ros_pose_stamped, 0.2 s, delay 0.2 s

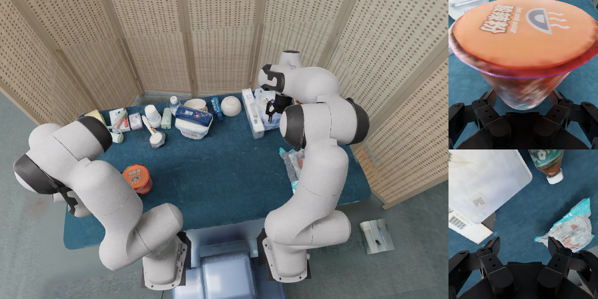R 519 -283 136, -43 4 -90, -41 -90 15, 75. L 277 394 27, 26 -74 -62, -94 -34 1, 83. Camera -142 14 1173, 46 -3 -89, -5 -100 0
right_pose: {position: {x: 0.5186, y: -0.2834, z: 0.1363}, orientation: {x: 0.950, y: -0.222, z: -0.219, w: 0.029}}
right_gripper: {position: 0.0745}
left_pose: {position: {x: 0.2769, y: 0.3944, z: 0.0268}, orientation: {x: 0.739, y: -0.516, z: 0.352, w: 0.253}}
left_gripper: {position: 0.0828}

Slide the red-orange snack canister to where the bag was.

right_pose: {position: {x: 0.5300, y: -0.2235, z: 0.1322}, orientation: {x: 0.993, y: -0.050, z: -0.108, w: 0.013}}
right_gripper: {position: 0.0743}
left_pose: {position: {x: 0.2779, y: 0.3949, z: 0.0198}, orientation: {x: 0.737, y: -0.516, z: 0.356, w: 0.253}}
left_gripper: {position: 0.0850}
